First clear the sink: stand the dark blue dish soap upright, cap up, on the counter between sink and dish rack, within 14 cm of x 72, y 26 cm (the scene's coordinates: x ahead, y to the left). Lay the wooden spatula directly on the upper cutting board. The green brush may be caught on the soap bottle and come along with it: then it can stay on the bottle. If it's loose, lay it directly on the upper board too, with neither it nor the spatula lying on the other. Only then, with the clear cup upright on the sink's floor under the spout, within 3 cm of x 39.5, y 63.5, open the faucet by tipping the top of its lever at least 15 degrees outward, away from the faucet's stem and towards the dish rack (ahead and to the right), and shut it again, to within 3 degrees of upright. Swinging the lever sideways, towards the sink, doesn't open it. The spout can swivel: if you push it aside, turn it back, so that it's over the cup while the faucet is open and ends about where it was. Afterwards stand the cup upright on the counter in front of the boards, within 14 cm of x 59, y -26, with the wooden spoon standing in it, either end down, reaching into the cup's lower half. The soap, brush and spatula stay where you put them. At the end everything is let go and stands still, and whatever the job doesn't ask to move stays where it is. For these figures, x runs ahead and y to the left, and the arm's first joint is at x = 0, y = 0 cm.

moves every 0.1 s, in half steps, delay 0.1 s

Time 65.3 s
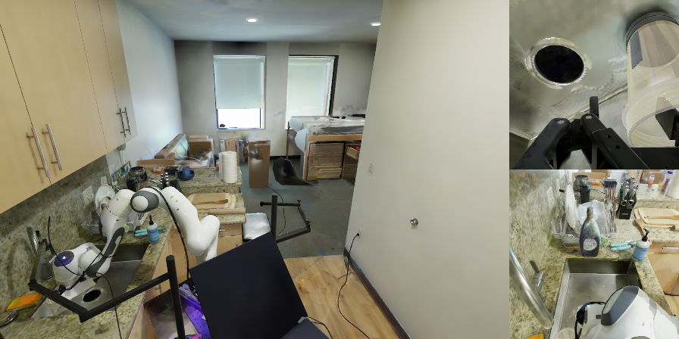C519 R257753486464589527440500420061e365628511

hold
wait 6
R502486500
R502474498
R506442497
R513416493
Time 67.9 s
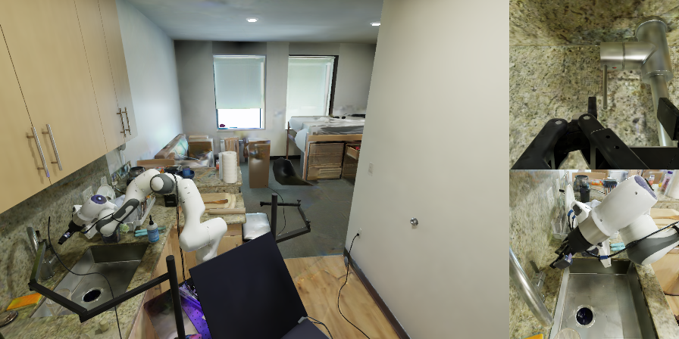C519 R228700529429570497507502400060e380623541

R391552510494490503500e420620515
R410558500496496500500
R420556495
R428552497
R434548502
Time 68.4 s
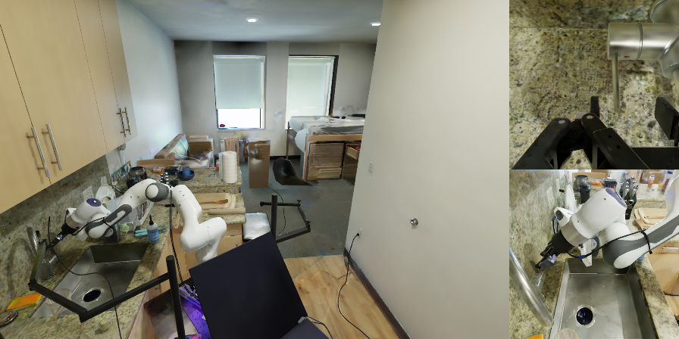C519 R212708529427568490513500401057e369640545

R441544507
R449542509
R461534510
R471528511
R479522510
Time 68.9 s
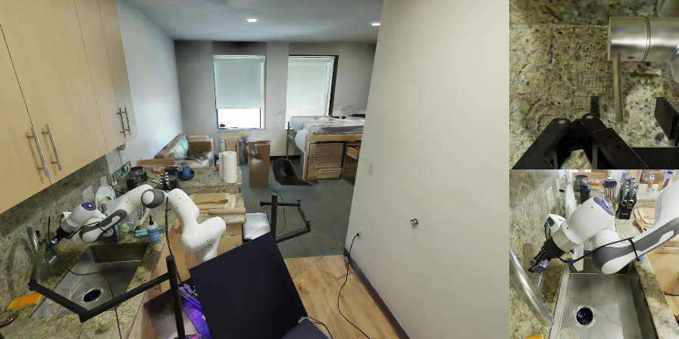C519 R206712529427567490513500401057e364647543

R483518510
R485518511
R487518509
R487514507
R491510505
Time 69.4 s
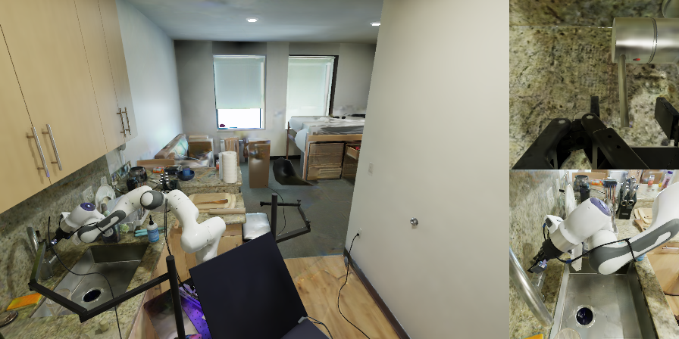C519 R205714530427568491512500401057e363649542

R494506503
hold
hold
hold
R504498500
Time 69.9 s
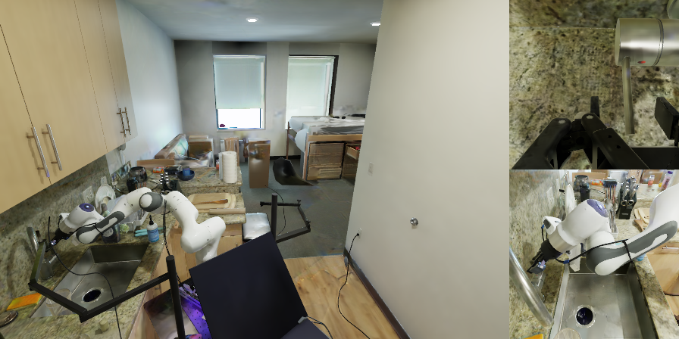C519 R204715530428569491512500401057e362651541

R504498498
R504498498
R504498498
R504498498
R504498498
R504498498
R504498498
R504498498
R504498498
R504498498
R504498498
R504498498
R504500498
R504500498
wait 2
R502500504
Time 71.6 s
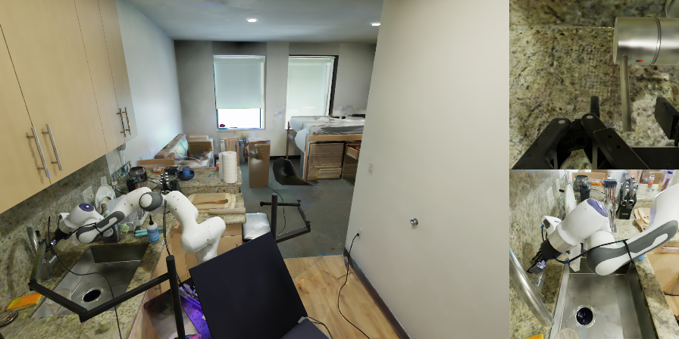C519 R204714530428569491513500401057e362651541

R502500504
R502500504
hold
hold
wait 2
R500500500498500500465
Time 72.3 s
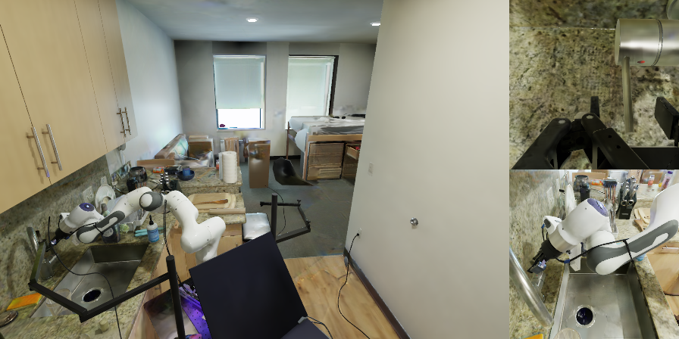C519 R204715530428569491512500401057e362650542

R500500500498500500465
R500500500500500500468
R500500498500500500479
R500500498500498500489
hold
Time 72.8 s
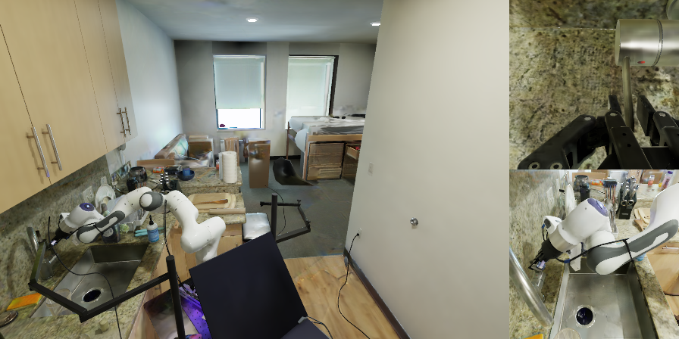C519 R204715530428569491512500401023e362650542

hold
hold
hold
hold
hold
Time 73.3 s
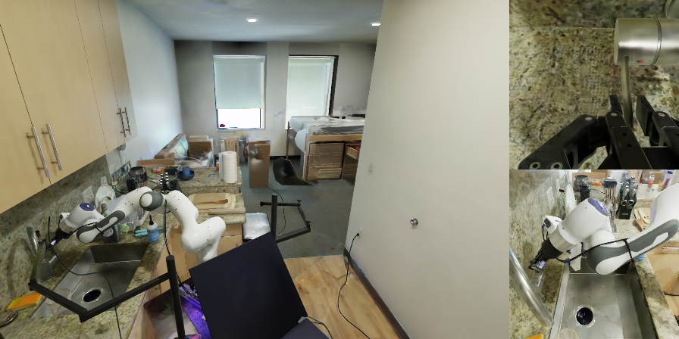C519 R204714530428569491512500401022e362650542

hold
hold
R498502504
R497502508
R495502516
R494502524
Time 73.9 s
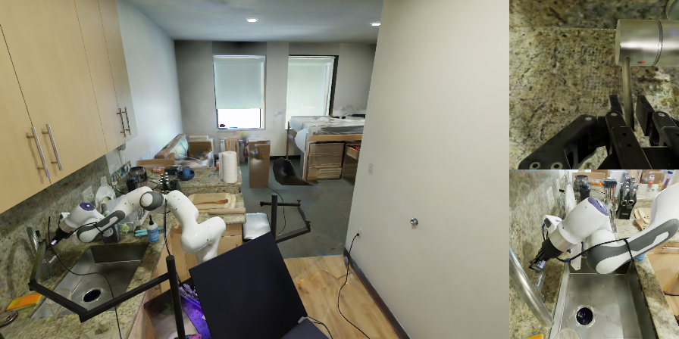C519 R204714531428569491513500401022e363650542

R491502529
R489502531
R487502531
R485502535
R485502535
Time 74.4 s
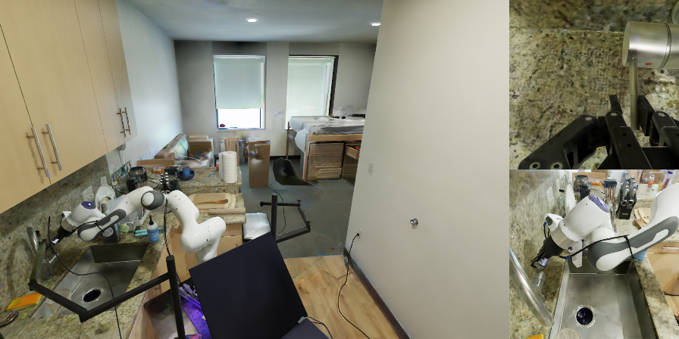C519 R205714533429570490514500401023e363651544

R483500533
R483498531
R483498527
R484496525
R482496524
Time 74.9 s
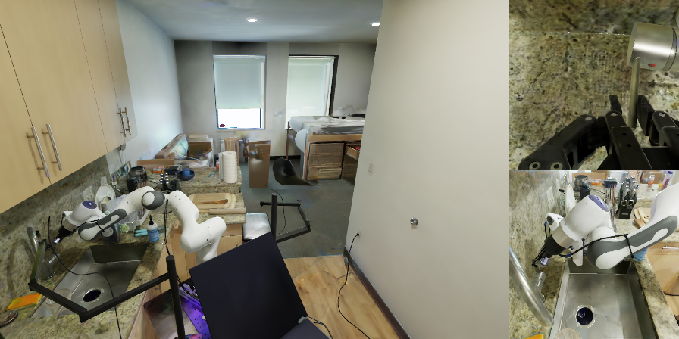C519 R205715535429570490515500401023e363652545

R482496522
R482496520
R485496515
R489498507
R494498499
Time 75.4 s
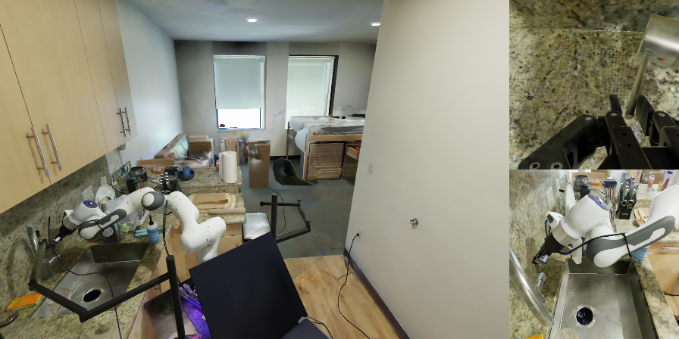C519 R204715538428569490513500401023e363653545

R497500494
R497500492
R499502490
R501504490
R503506490
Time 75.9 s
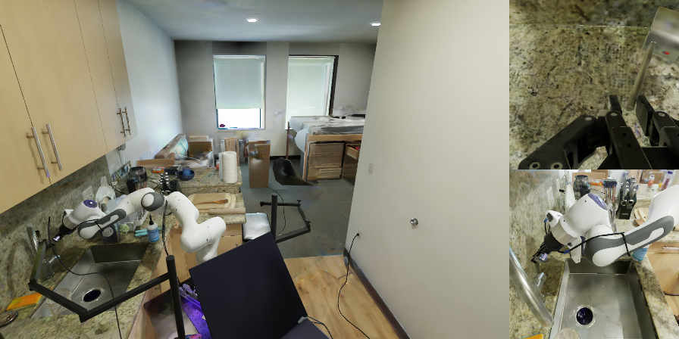C519 R203714538428568491513500401023e363654545

R503506494
R502504498
R504502502
R504502502
hold
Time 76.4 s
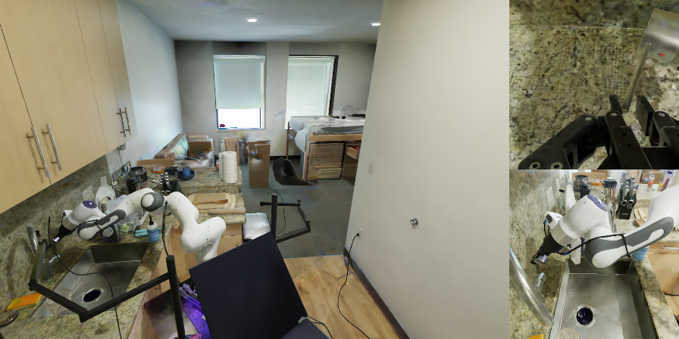C519 R203715537428569490513500401023e362654544

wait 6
R503498490
R504498480
R505498470
R506496462
R508496461
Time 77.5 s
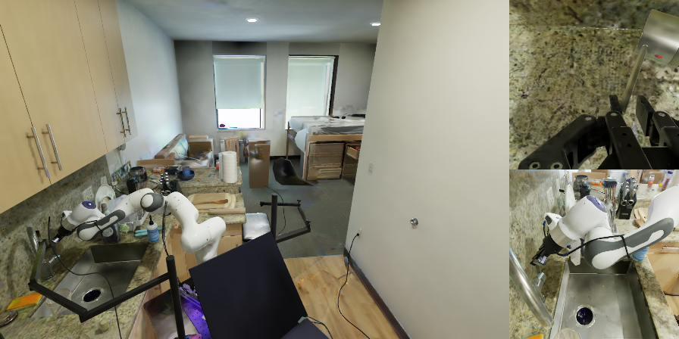C519 R203715536428569491513501401023e362654543

R508498455
R508500453
R508504455
R510508457
R510512461
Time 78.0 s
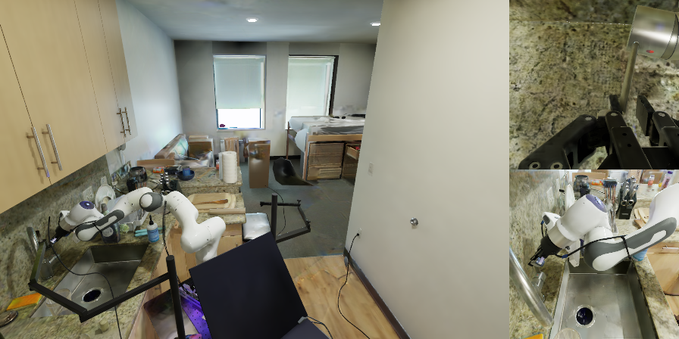C519 R203713533428569491513501401023e362652542

R509512467
R508510475
R508506479
R508504483
R507504485
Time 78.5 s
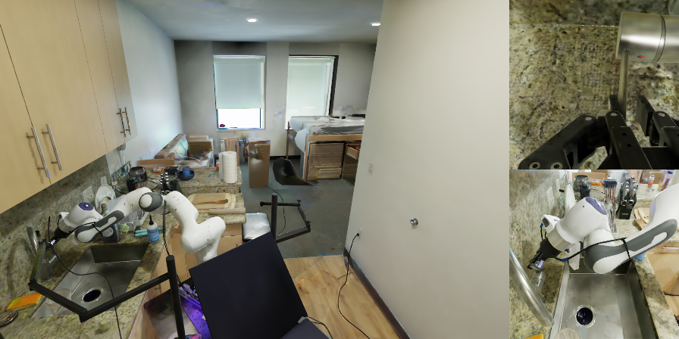C519 R203714530428569491513500401023e362651541

R505502490
R505502494
hold
hold
hold
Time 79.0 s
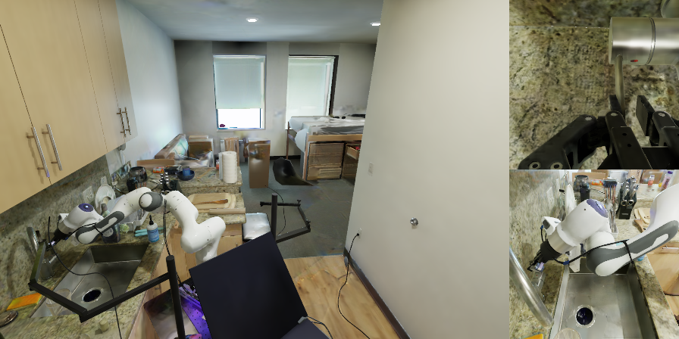C519 R204715528428569491513500401023e362650541

hold
R500500504
R500498504
R500498504
R500498504
R498498504
R500498504
R500498504
R498498504
R498498504
R498498504
R500498504
R498498504
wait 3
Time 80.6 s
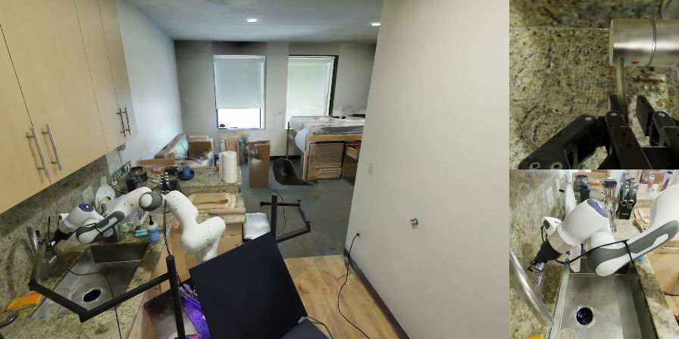C519 R204715529428569491513500401023e362650541

hold
R498498500500500500526
R498498500500500500526
R498498500500500500523
R498498500500500500514
hold
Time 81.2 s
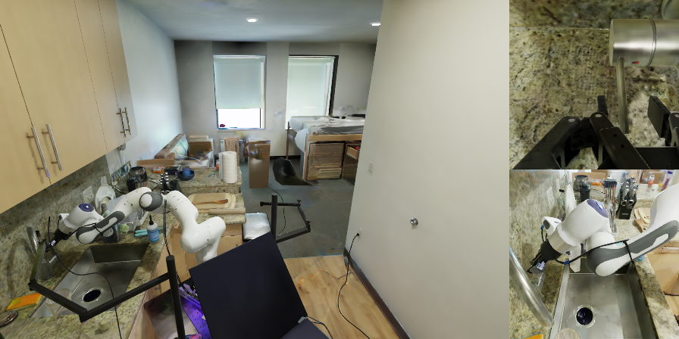C519 R204715529428569491513500401047e362650541

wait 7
R508494501
R516486503
R537466511
R561448518
R589436518500502498500
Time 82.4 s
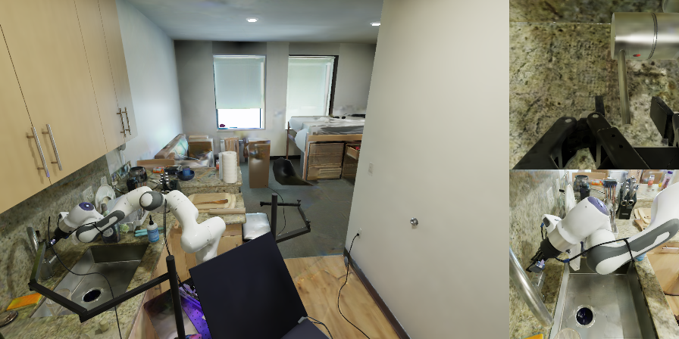C519 R204712529427568491513500401049e363648542

R609432516
R640462487499516490500
R664494461498528484500
R683530433496542478500
R694548424496552474500
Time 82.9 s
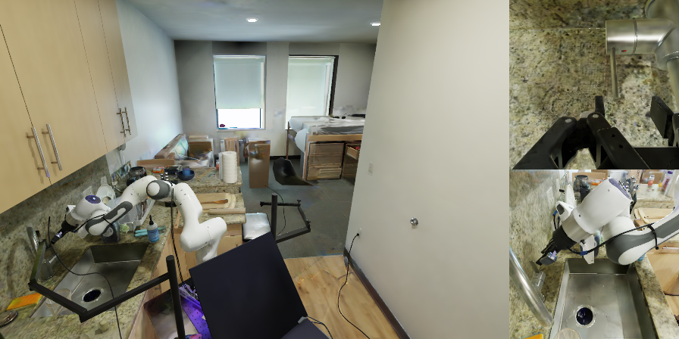C519 R219703528429570494506498400049e374631542

R696550424496558474500
R692542425494562475500
R672552422494564475500
R650568416496564476500e546440390
R605590403498560478508e503482408
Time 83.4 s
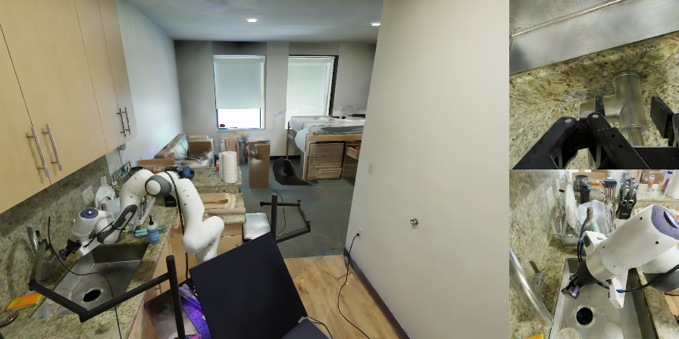C519 R247715510443582512474496404049e382612522

R564606391498556478508
R528612396496548482510
R501616404495542486500
R480612436495530489505
R469610463495522493500
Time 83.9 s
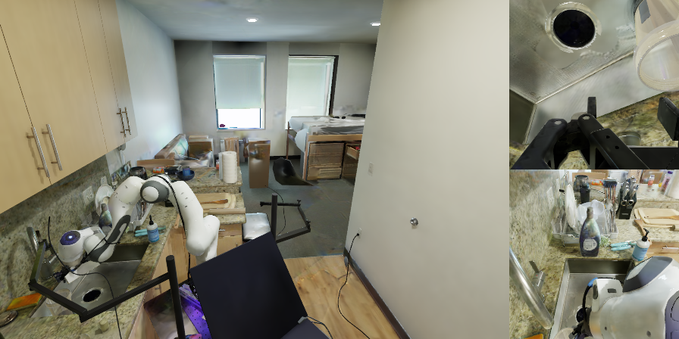C519 R260732489460588526446500416062e378613509

R469596485496514496500
R472584497498508498500
R478568502
R482558498
R486548495
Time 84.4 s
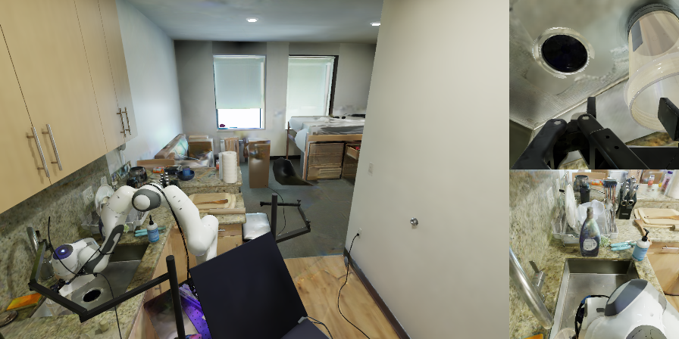C519 R257747487465590527441501419063e369623507

R489544493
R491532491
R491524493
R491516493
R491512493
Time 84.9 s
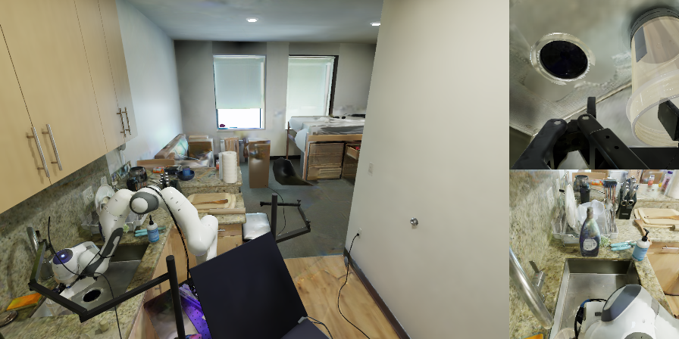C519 R256752487465590528441502420063e366626506

R491512493
R493512493
R493512491
R495510493
R496506496
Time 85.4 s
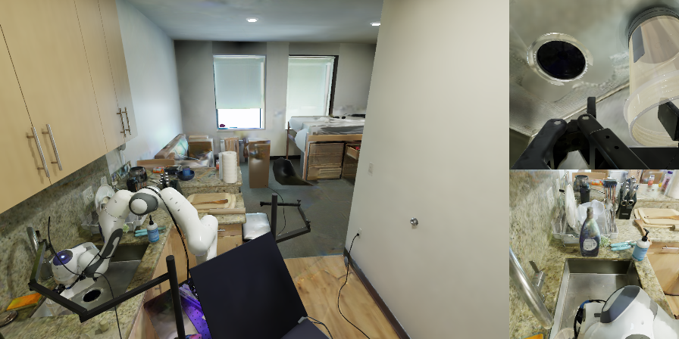C519 R256753486465589528440501420063e366627506

hold
hold
hold
hold
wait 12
R502498500500500500460
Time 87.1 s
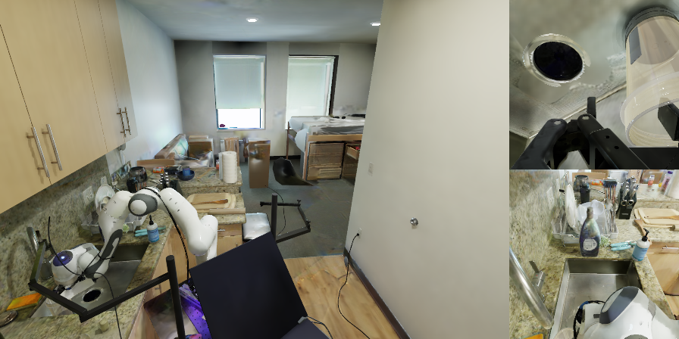C519 R255753486464589527440500420063e365627506

R502498500500500500460
R502498500500500500460
R502498500500500500460
R502498500500500500461
R502498500500500500471
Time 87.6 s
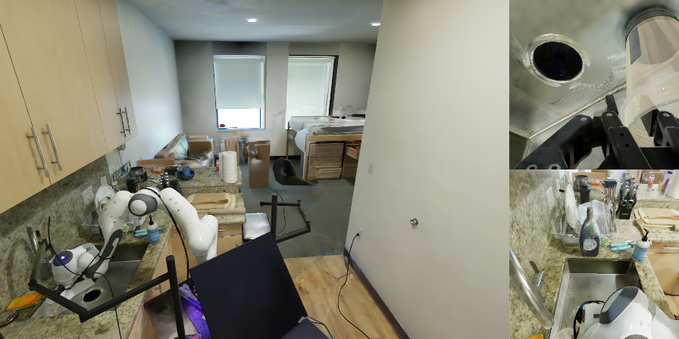C519 R255753486464589527440500420024e365627506

R502498500500500500482
R502498500500500500492
R504500502500500500492
R504500502500500500492
hold
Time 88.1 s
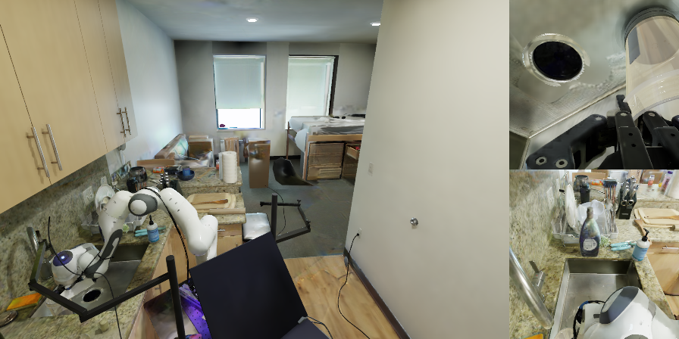C519 R255753486464589527440500420009e365627506

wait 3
R502486500
R502474500
R512448503
R522424504
R528424503
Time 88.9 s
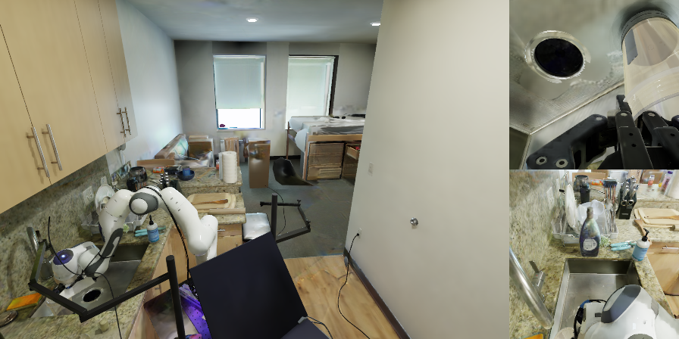C519 R255750486463589527441500420008e367625506

R530434503
R526458502
R520478500501500494493
R514492499501500492493
R508498499499500492493
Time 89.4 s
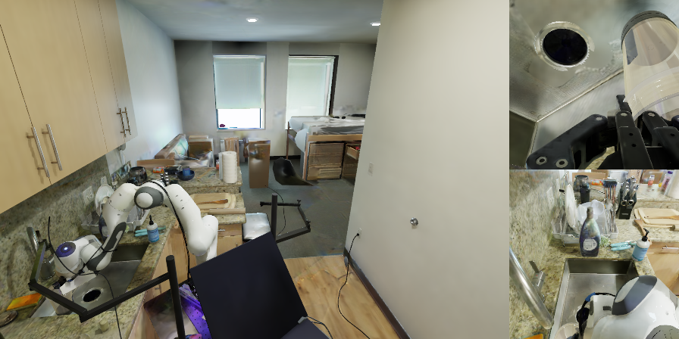C519 R258741487461588527440499420008e372619506

R506498499499500492493
R504496498499500494493
R502494500
R500494500
R498496500
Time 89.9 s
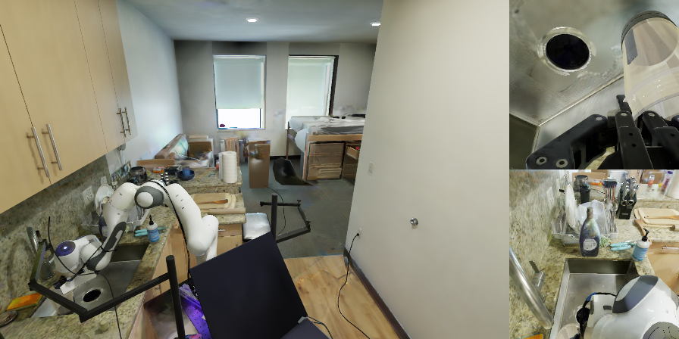C519 R260741487464589527440499420008e373618507

R496496500
R496498500
R494500501
R494500501
R494500501
R496500500
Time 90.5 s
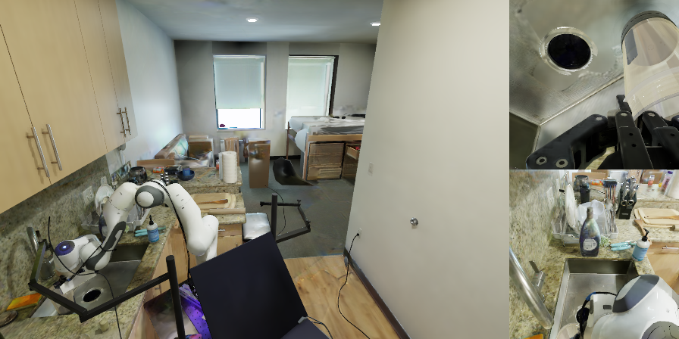C519 R260740487464589527440500420008e373618507

R496502500
R498502500
R498504500
R498504500
R498504500
R498504498
R498504498
R498504498
R498504500
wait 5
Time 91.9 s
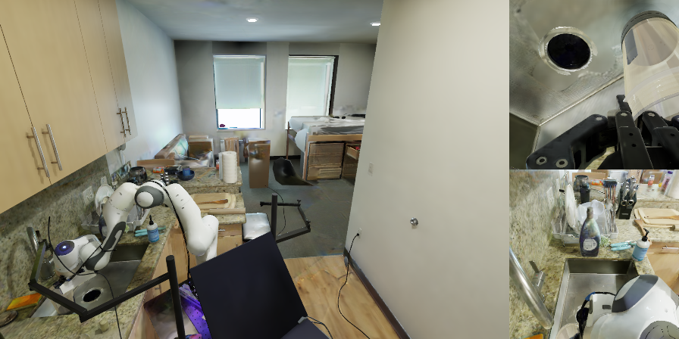C519 R260741487464589527440500420008e373618507

hold
R508490505
R515482507
R538458522502502500493
R561432536502506500493
R595398553500508500493
R626374566500510498493
R650358576502512498493
R665354582502512498493
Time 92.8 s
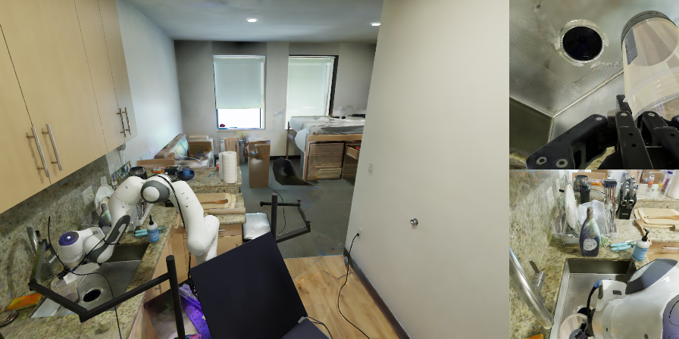C519 R266729493465589527437499423008e383610507

R677366589504514498493
R684380595504516498493
R691406608504520498493
R692426618504524500493
R691452628504526500493
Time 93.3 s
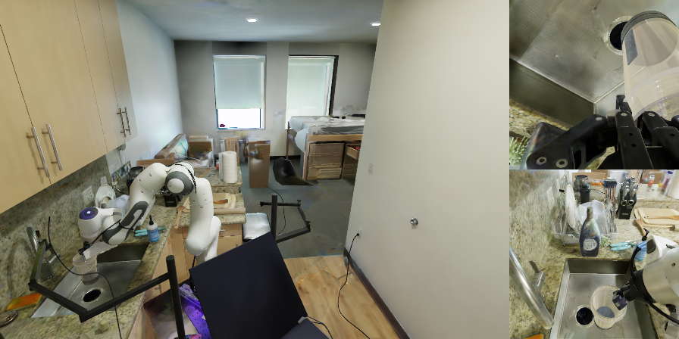C519 R289707507468590531430500429008e413596503

R688470634502528500493
R684484636502530502493
R680490633500530502493
R677492629500530504493
R675492625500530504493
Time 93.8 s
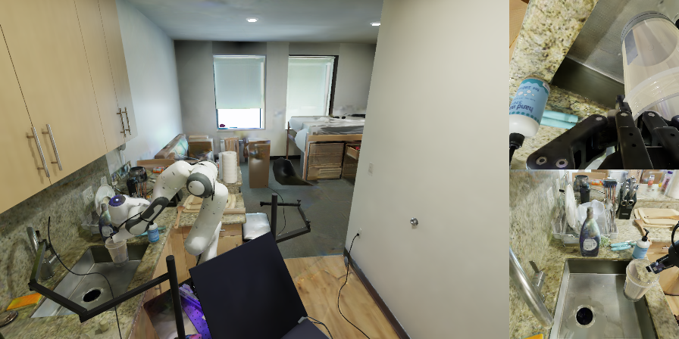C519 R318702532475590537418502442008e440595497

R671492622500530504493
R672492620500530504493
R665492622500528504493
R661494625502528504493e591552428
R650494633504526504493e559542431
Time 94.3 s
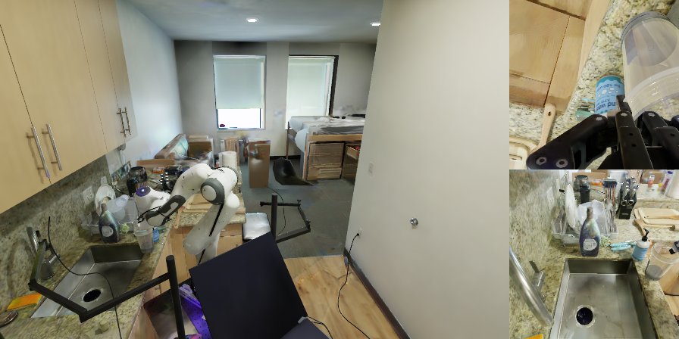C519 R345701556483590540409501459008e458600491

R642498640504526502493
R627500648504526502493
R614502653504526502493
R595504662504526504493
R581506670504524502493
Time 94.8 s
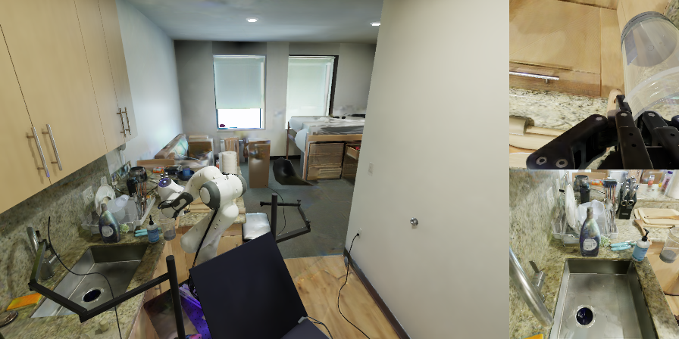C519 R370699583490590543403501477008e461603484

R566508681502524502493
R559512690502524500493
R554514696500524498493
R554516700502524498493
R552516702502524498493
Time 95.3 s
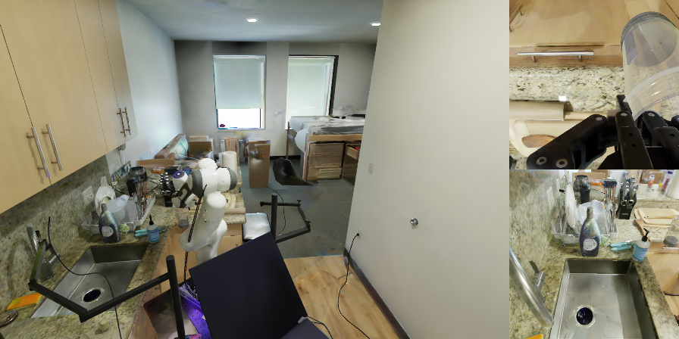C519 R384699613497590544400499494008e448597495

R553516704502524498493
R552516700502524500493
R550516699502524500493
R542536671502520500493
R533556644504516500493
